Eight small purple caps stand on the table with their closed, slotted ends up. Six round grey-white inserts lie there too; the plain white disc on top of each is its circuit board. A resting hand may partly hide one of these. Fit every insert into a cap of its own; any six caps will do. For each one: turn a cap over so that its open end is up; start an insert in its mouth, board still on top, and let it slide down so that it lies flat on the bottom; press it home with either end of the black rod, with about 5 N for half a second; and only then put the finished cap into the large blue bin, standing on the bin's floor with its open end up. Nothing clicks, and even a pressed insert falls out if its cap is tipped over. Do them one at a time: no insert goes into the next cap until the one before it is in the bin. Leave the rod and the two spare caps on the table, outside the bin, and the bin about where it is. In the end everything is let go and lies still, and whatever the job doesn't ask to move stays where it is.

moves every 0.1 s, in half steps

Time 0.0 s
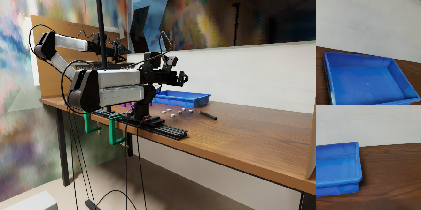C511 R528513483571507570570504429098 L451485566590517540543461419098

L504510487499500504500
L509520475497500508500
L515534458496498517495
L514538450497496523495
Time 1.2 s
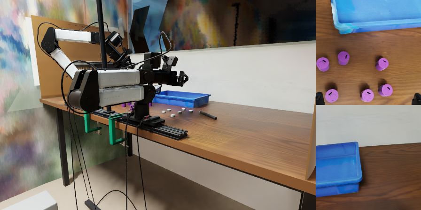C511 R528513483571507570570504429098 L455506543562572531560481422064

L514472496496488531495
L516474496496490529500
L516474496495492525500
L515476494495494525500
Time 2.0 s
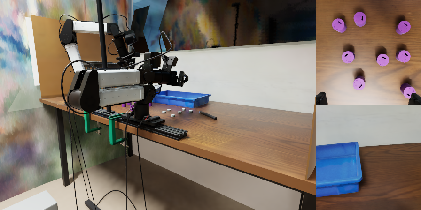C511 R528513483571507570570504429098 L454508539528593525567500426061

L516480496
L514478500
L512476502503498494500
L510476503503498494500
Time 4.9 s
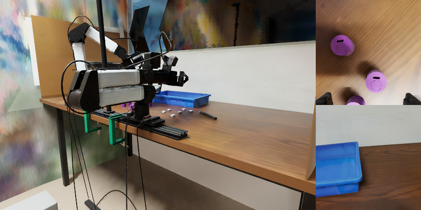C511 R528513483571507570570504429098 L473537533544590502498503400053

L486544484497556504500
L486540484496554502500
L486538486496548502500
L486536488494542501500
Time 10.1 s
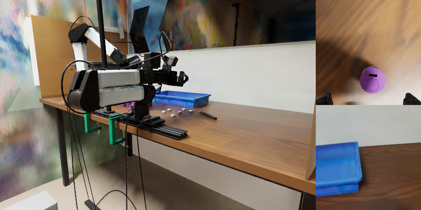C511 R528513483571507570570504429098 L473545511545589493486500401053

L509526493
R501498506 L507542493501500506500
R501498512 L500548496501500510500
R500500520500498504500 L500540498501500510500
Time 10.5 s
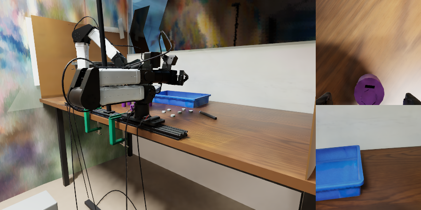C511 R528512484570505571571504430098 L475550510543590494486500401053

R503506524499498506500 L500532498501500508500
R503504528499498508500 L500526498501500508500
R504502532501496510500 L502520498501500506500
R504498534501496512495 L504516500501500506500
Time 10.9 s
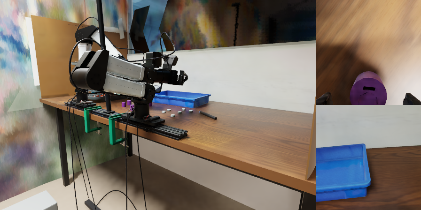C511 R528512488568507573573504432098 L474555509539592494486500401053

R504492536503494512495 L506512499
R503480538507492511493 L510508499
R503468542511490511495 L512506499498500500500
R500464544514488512494 L510504499
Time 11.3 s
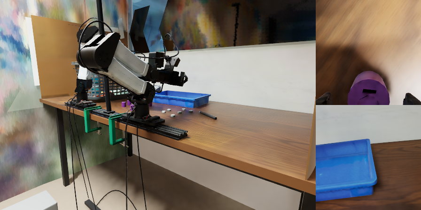C511 R529514493566511574574509433089 L473558510536593495486500401053

R496466549514486514500 L510502499
R492466551514482514494 L512496499
R492464551514480514495 L512496499
R490464552516480516493 L510496499
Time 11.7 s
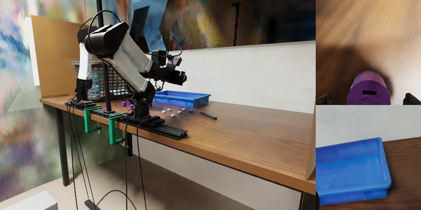C511 R529513499561514578577515438083 L473558510536593495486500401053

R490462552516478516495 L510496499
R490462552516478518493 L510496499
R490462552516478518495 L510496499
R488462552518478518492 L510494499500500498495
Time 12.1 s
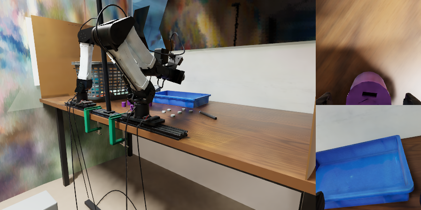C511 R528512506551515585581526447073 L473559510536593495486500401052

R488462552518478518494 L510494499500500498495
R491468537514482514500 L508494499500500498490
R490468535514484512494 L502498500500500500490
R490466533514484512495 L500498500500500500490
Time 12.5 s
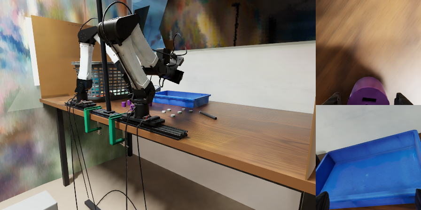C511 R526512511543516589582534454066 L475558509537593495486500401038

R492464535513486510500 L500498500500500500490
R495466527511488509500 L500500500500500500490
R495468525511490507495 L500500500500500500490
R493468527511488509495 L500500500500500500490
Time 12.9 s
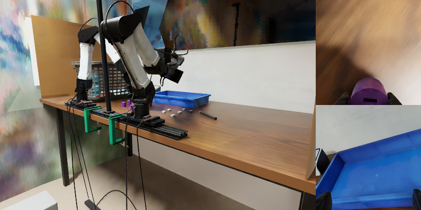C511 R525511514538516591582539459062 L475558509537593495486500401027

R493470527511488509500 L500500500500500500490
R492468529511488509500 L500498500500500500495
R493468525511490507500 L500498500500500500495
R496470519511492505500 L500498500500500500495
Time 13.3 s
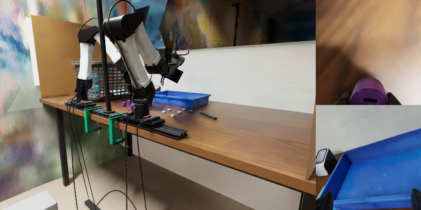C511 R525511516535515593582543462060 L475558509537593495486500401026

R500470516508494503500 L498500500500500500505
R500474514506496501500
R502474514506496501500
R501476512506498501500
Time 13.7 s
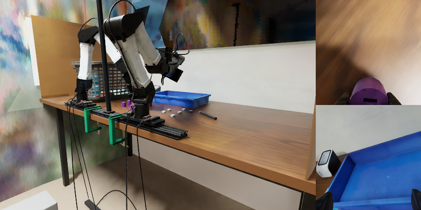C511 R524509517533514593582545465060 L475558509537593495486500401026

R501480508
R500488504
R500494504
hold
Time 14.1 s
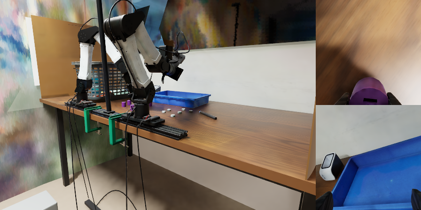C511 R524507518532512594582546466060 L475558509537593495486500401026

hold
hold
R493496507502494504495 L510472499500500496500
R486492516505490507495 L520442498499500490500
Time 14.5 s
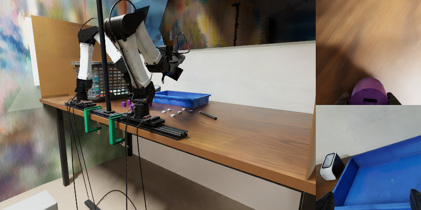C511 R524507519531512594582547467057 L474557509536593495486500401026

R484494518505488509500 L528430497498500486500
R474494519508484513500 L532416498488494483500
R466496520508482517500 L524416501477490491500
R460496519508478519500 L519420508465484496500
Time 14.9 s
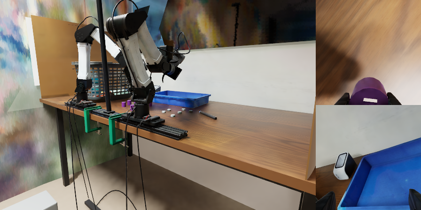C511 R522506521525510596581552473056 L476549509538592492488497401026

R460496517509478521500 L522422513459480497500
R462498515507478521500 L522426517455480498500
R464500515507478521500 L522428517453480498500
R466500514506478519500 L525430519451480498500
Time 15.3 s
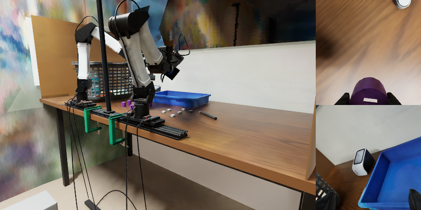C511 R517504524514506599577562485056 L478539514537590477503474403026

R466500514506478519500 L525432519449480498500
R467502512506478519500 L525438521450480500500
R469502512506478519500 L525446523448480502500
R471506510505478522500 L527454523448480504500
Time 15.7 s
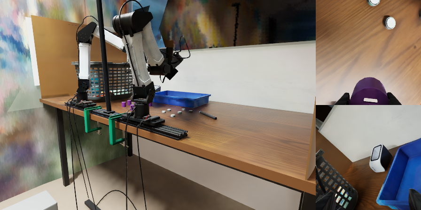C511 R513503526503502600573568496056 L481530519540583462516453413026

R473506509504480520500 L525458525446480505500
R477506509504482520500 L530454527446480503500
R479508509502482518500 L532450530446478501500
R481510506502482518500 L534446530446478501500
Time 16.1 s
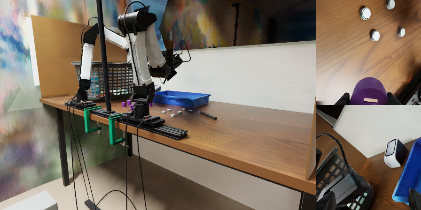C511 R510503528495497600567574506056 L485524525544573448528434430026

R483508506502484516500 L534446530444478501500
R485508506502486516500 L534448530444478501500
R489508505502486516500 L532450530444478501500
R491508505500488514500 L528454527444478503500
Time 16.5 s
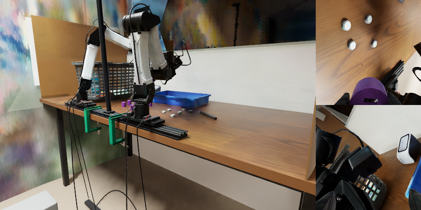C511 R508503529487493599561578513056 L490517531551560438537420453026

R491510505500490514500 L525458523444478503500
R491506505501492510500 L521462520442476503500
R495508505499492510500 L520466518444476503500
R493508505499494508500 L512474513440476507500
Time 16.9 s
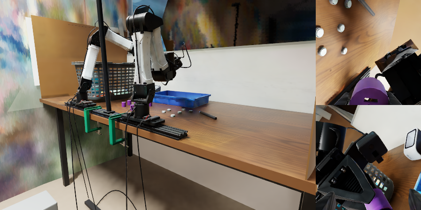C511 R507503530484491598557581517056 L496510535561543434538411477026

R493506505499494506500 L501488506437478512500
R493508505499496504500 L494494501436478516500
R491506507 L490488499436480518500
R491508507 L486478498438480518500
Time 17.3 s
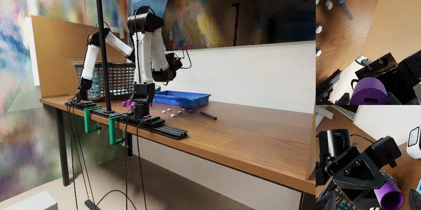C511 R506503531482491598555582518056 L499510537569527433539408504026

R491506507 L484472498438480518500
R493508507 L482474498438482522500
R493506507 L482484500435482526500
R493508507 L482494500449488525500
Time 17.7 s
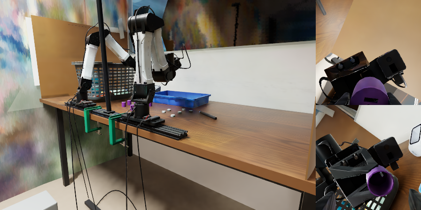C511 R505503532480491598555582519056 L500505538576511436536411527026

R495506507 L482504498461494527500
R499506506 L484504498476498519500
R500506504 L486500500489500509500
R502506504 L486500500493500505500
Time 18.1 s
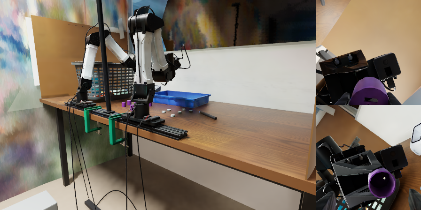C511 R504504533479491597554582519056 L499505537576511436544419539026

R502506504 L488498500
R502506502 L490498497
R502506502 L494494497
R502504500 L496494499
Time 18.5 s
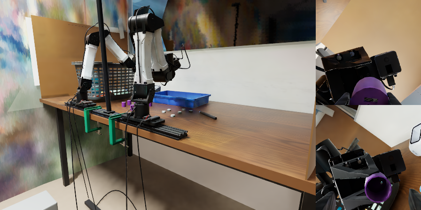C511 R504504533481491598554582518056 L498505537576510436545420540026

R500504500 L498496500
hold
hold
R500504498
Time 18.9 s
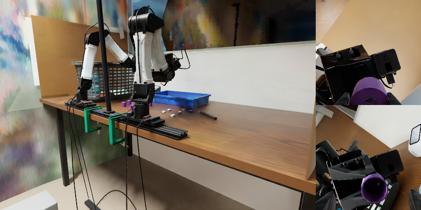C511 R504504533481491598554582518056 L498505537576510436544420540026

R500504498
R498504498
R500504498
R500504498
hold
R493506509
R488508520
R485508526
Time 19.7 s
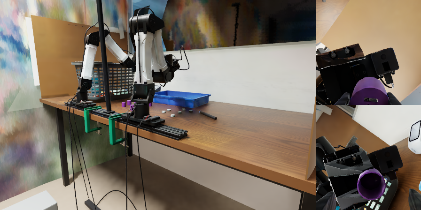C511 R502506534480492598554583517056 L498505537576510436544420540026

R491498527
R497490527
R499486524506504497500
R499486522504504500500
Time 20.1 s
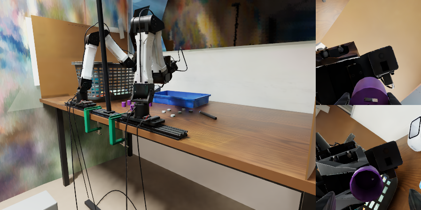C511 R500508537480493598554583517056 L498505537576510436544420540026

R499486522
R501486522
R501490522
R502490516
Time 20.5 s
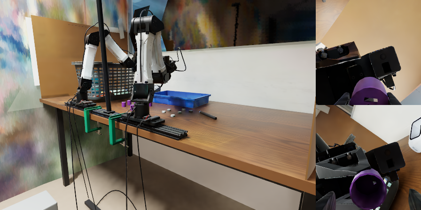C511 R499507539480493598554583517056 L498505537576510436544420540026

R504488514
R505488511
R503488510
R503490510
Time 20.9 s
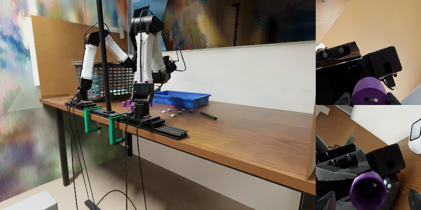C511 R499507540481492598554583517056 L498505537576510436544420540026

R501490510
R503494508
R501498506
R500500504500500500495
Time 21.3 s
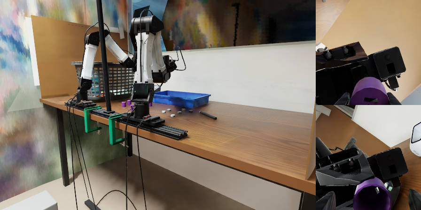C511 R500506541481491598554582518055 L498505537576510436544420540026

R500500502500500500495
R500500500500500500490
R500500500502500500490
R500500500500500500490
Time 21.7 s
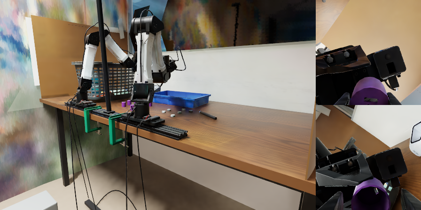C511 R500506541481492598554582517042 L498505537576510436544420540026

R500500500500500500490
R498496500502500498490
R498496500502500498490
R498496500502500500490
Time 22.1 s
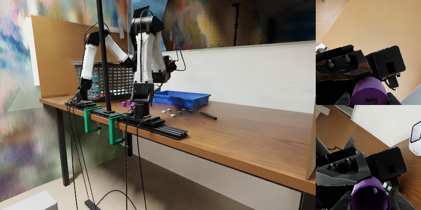C511 R499507541481492598554582517028 L498505537576510436544420540026

R500496498502500500490
R500498498500500500490
R500498498500500500495
R500498498502500500495
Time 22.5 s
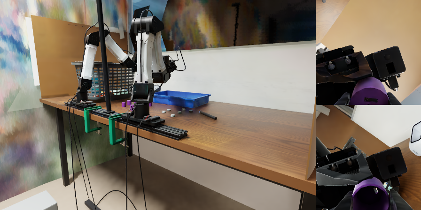C511 R499507542481492598554582517027 L498505537576510436544420540026

R500498498502500500495
R500498498500500500505 L500500500500500500518
L500502500500500500518
L500502500500500500511
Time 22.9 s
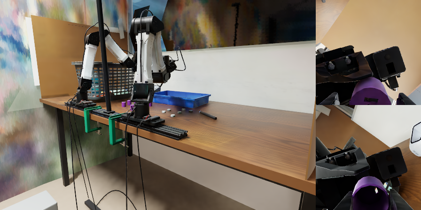C511 R499506541481492598555582517027 L498505537576510436544420540043

hold
R510500483494500497500 L490504513506502501500
R518500468485502494500 L479508527510504501500
R519508445478502487500 L470504532528510495500
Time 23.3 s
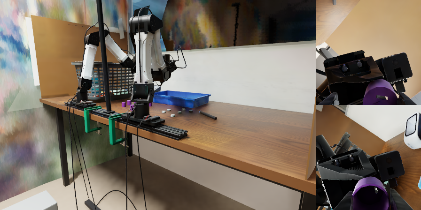C511 R500508539482499598554584511027 L494510539575516436553426543044

R525510428475504479500 L466492533545516486500
R511534426471502475500 L466488520563522472500
R497552428468498472500 L472488516576528460500
R488566437466496470500 L473504507576528464500
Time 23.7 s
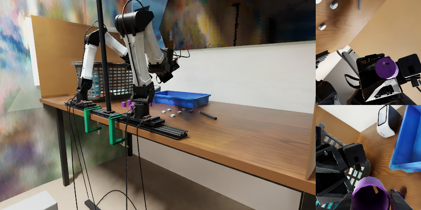C511 R503513528486520597561579492027 L485512540568529433558423525044

R487570441464498470500 L473516507575526470500
R487574447462500468500 L470522506574526479500
R490576451462502468500 L468520502570524483500
R493582457460504467500 L468516500569524485500
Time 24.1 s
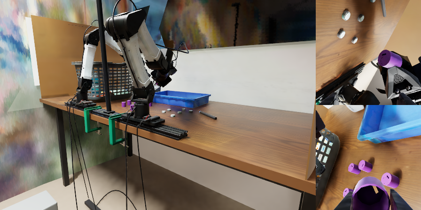C511 R501524519490543590569568475027 L479518540563546437554416492044

R491584459458504467500 L463522493565522492500
R495590458454506468500 L454536484561522500500
R499592460454506469500 L451544480557520505500
R503588463454508469500 L453544478557522507500
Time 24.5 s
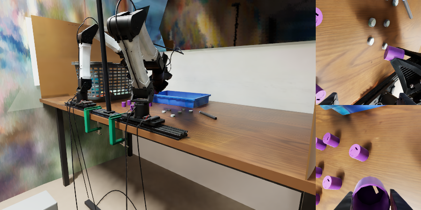C511 R498536513497563577578550462027 L471523539558562447550422463044

R506590467450510472500 L455542479557522507500
R508580471450510472500 L462538485557522505500
R513564478452510472500 L464536486557520507500
R519538494460510471500 L468532490555520507500
